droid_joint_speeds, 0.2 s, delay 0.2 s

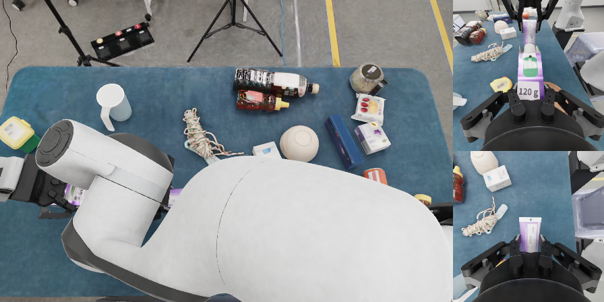R joints 18 13 39 -124 -19 119 115, 304 144 164, 0 -27 -96, -100 2 -1, 41. L joints 3 2 36 -149 -38 112 112, 308 342 122, -1 -72 -69, -100 1 0, 52. Camera 160 0 844, 36 1 -93, 5 -100 1

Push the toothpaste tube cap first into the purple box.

[0.13, 0.21, -0.04, 0.23, -0.10, -0.09, 0.12, 0.98, 0.00, 0.00, 0.00, 0.01, 0.01, 0.00, 0.00, 0.85]
